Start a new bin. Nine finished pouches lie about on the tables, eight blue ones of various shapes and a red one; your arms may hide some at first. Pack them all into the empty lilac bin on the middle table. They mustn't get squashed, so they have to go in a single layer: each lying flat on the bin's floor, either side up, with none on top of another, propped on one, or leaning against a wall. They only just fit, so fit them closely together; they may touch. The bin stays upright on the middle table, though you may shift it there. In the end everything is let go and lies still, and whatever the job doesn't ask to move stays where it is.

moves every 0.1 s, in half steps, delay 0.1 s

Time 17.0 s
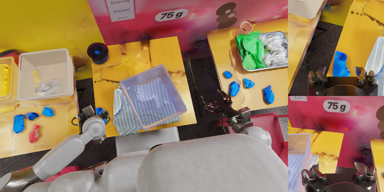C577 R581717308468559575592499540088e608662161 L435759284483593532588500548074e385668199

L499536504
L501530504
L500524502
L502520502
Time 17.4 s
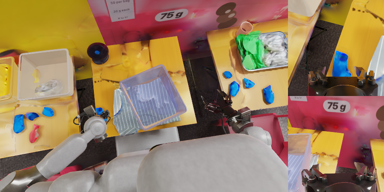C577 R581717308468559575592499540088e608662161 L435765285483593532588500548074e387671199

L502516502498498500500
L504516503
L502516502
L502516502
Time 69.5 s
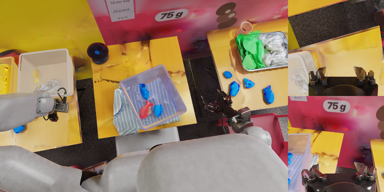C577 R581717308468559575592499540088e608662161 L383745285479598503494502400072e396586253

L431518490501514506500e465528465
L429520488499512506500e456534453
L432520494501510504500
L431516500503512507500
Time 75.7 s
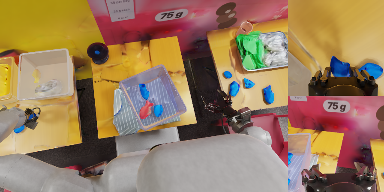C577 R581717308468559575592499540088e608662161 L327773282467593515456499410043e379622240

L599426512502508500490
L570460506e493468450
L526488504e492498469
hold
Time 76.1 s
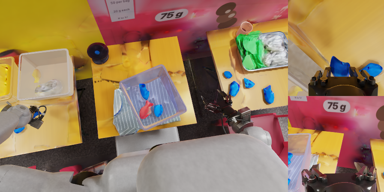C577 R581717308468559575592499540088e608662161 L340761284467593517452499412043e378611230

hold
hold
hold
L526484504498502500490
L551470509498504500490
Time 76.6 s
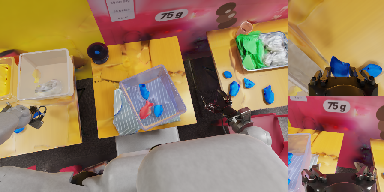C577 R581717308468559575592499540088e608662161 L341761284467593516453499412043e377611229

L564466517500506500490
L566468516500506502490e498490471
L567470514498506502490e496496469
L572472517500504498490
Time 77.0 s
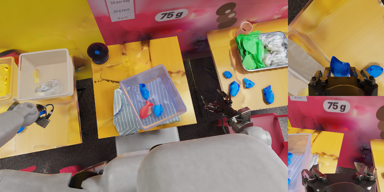C577 R581717308468559575592499540088e608662161 L353754285467593515450496414043e378607226

L568470518500506500490
L569472514500506500490
L569476510500506500490e501496494
L569478510498508500490e499500496
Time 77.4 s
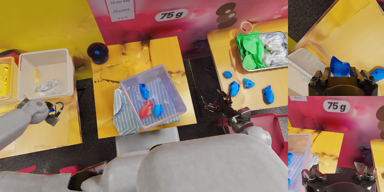C577 R581717308468559575592499540088e608662161 L366749288467593516447496415043e378605225

L571478512500506500490
L569478514500506500490
L573480511498508500490
L571480510498508502490
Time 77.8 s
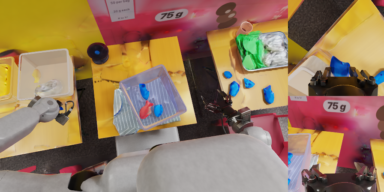C577 R581717308468559575592499540088e608662161 L380744290468593517443495418043e379604226

L571482510498508500490
L571484510498508500490
L569482512500508502490
L571482514500510500490
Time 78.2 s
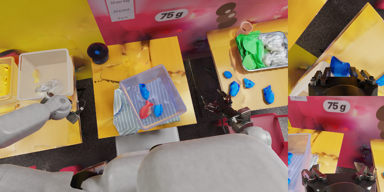C577 R581717308468559575592499540088e608662161 L392741292468593517440494420043e381601233

L571484512498510500490
L569484514498508502490
L570484516498508500490
L570484518498508500490
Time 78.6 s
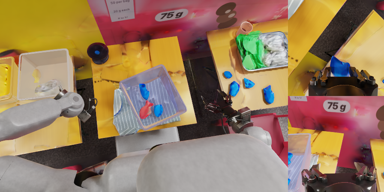C577 R581717308468559575592499540088e608662161 L408737295468593518435492424043e385599243

L570482520500508502490
L570484518500510500490e524502546
L570486516498510500490e522506544
L570486518498508500490
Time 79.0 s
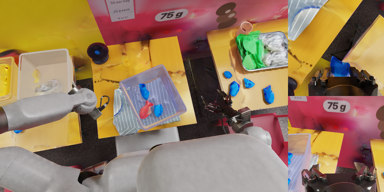C577 R581717308468559575592499540088e608662161 L421733299469593519431491428043e390598253

L572484521500510500490
L570484520500510502490
L570484518500508502490
L570484520500508500490
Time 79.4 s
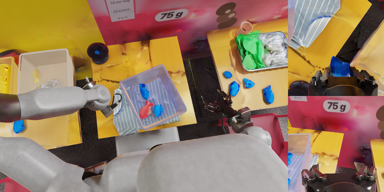C577 R581717308468559575592499540088e608662161 L434730302469593520427490432043e396597262

L568484522500508500490e534506541
L568484522500508500490
L570486520500508500490
L570484522500508502490
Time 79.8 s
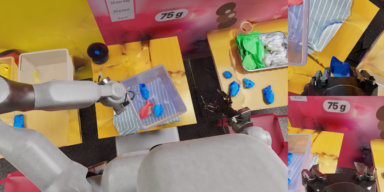C577 R581717308468559575592499540088e608662161 L449726306470593521423490437043e405597271

L570486522500510502490
L570488522500510500490
L570494520500508500490
L572498521500508500490
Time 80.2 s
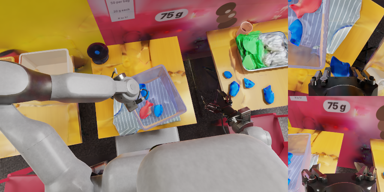C577 R581717308468559575592499540088e608662161 L463723310471593523419489442043e416597279

L572504519498508500490
L570510518498510500490
L566522516500510500490
L561530513500508500490e545542535
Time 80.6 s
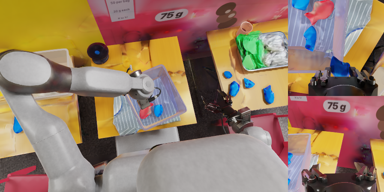C577 R581717308468559575592499540088e608662161 L476724314472593524416488447043e425599286

L547540511500508500490e532552529
L537546509500506500490
L523558505500506502490
L513568506500506502490
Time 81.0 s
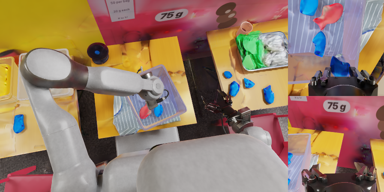C577 R581717308468559575592499540088e608662161 L487732317474593526412488453043e433609292

L502574502500506502490e502576512
L496574501e491584509
L495580491
L494576497498500502490
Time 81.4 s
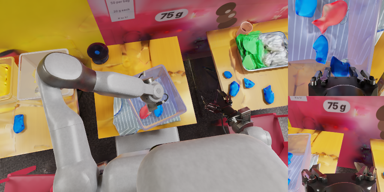C577 R581717308468559575592499540088e608662161 L488746318474592528411488457043e435622295

L494568499
L496546497e485564494
L496538499e475566488
L501540496
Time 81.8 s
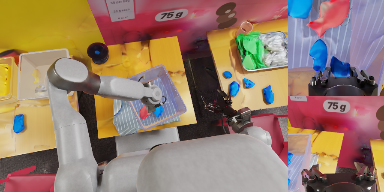C577 R581717308468559575592499540088e608662161 L487758318473592528410487458043e436633295

L500534500
L500526502e489538490
L498524500e486540488
L499522496
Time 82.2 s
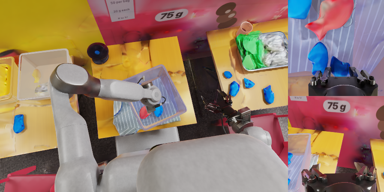C577 R581717308468559575592499540088e608662161 L487763319473592528410487457043e434640294

L498518500
L500516502
L500516500e488530488
L500516500e486534488
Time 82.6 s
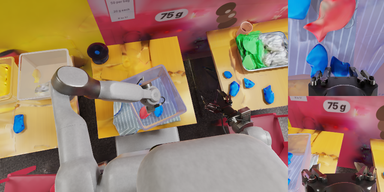C577 R581717308468559575592499540088e608662161 L486767319473592528411487457043e433644293

L501512496
L500504498
hold
hold
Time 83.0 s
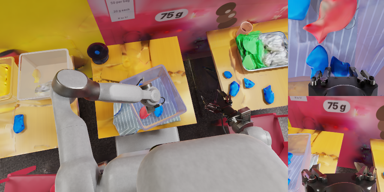C577 R581717308468559575592499540088e608662161 L486768319473592528411487457043e432648291

L498502498500502500516
L498502498500502500516
L498502498500500500512
hold
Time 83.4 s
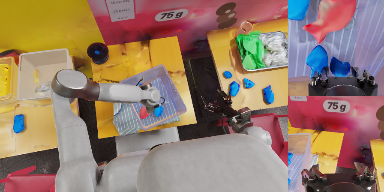C577 R581717308468559575592499540088e608662161 L486768319473592528410487457055e431648291

hold
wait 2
L502478502
L506456503
L512414512500496498500
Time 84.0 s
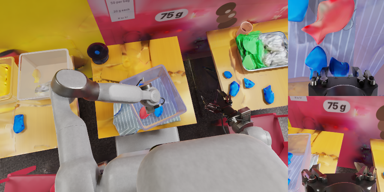C577 R581717308468559575592499540088e608662161 L486766318473592527411486457057e431646291

L514388516499492496500
L511376524495482491500
L503376523493472491500
L491394523494466489500
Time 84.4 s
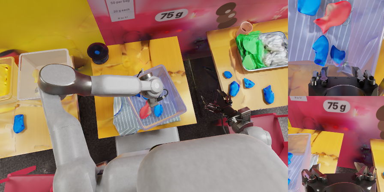C577 R581717308468559575592499540088e608662161 L487746319473594520415487449057e426635291

L485412518494466487500e473428488
L465434507494464489500e468426483
L450442509497462493500
L440464495495462495500
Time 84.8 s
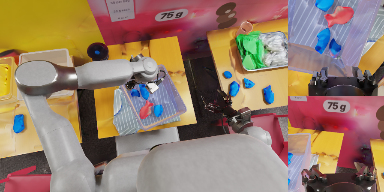C577 R581717308468559575592499540088e608662161 L482730320478597508430489429057e419624288

L441472489495466493500e451464465
L436482485495468491500e449458460
L427486487499468496500
L430494482497470495500
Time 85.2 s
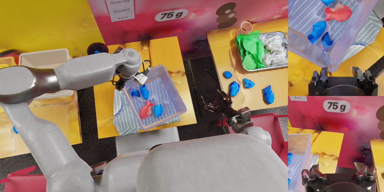C577 R581717308468559575592499540088e608662161 L470725317482598498450489414057e408618280

L436498479497474493500
L436502481499474494500e456472453
L438504479497474493500e462468454
L430500482499476496500
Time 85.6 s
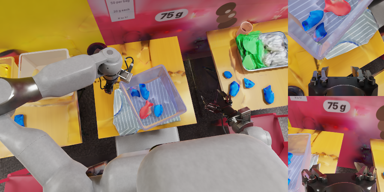C577 R581717308468559575592499540088e608662161 L457726313488599493468489406057e398616270

L432504480499476494500
L434506478499476494500
L434508478501476494500e462492440
L436508479501476494500e466490441
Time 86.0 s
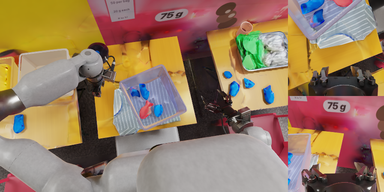C577 R581717308468559575592499540088e608662161 L444727309492599490483489402057e389615260

L434506478501478494500
L438508481501478494500
L438508481501476494500
L438508483501478494500
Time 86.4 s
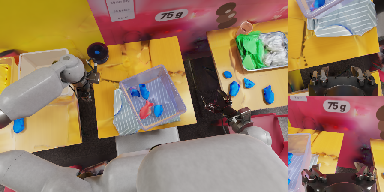C577 R581717308468559575592499540088e608662161 L431729305499599490499490401057e382616247

L436510483501478494500
L434510484501476494500
L432510482501474492500
L432512482503474492500
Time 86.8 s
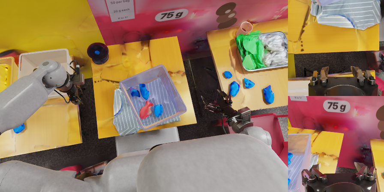C577 R581717308468559575592499540088e608662161 L417731300506599491517490402057e377618233

L430514482503474494500
L432514480501476494500
L432514482503476494500
L432514482503476494500
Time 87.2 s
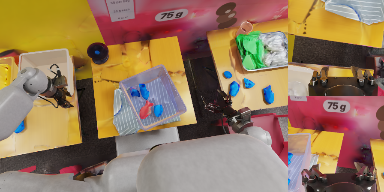C577 R581717308468559575592499540088e608662161 L403734297512599494534491406057e375621221

L436514481503476494500
L436514483503476494500
L436516483503476494500
L432518484503476496500
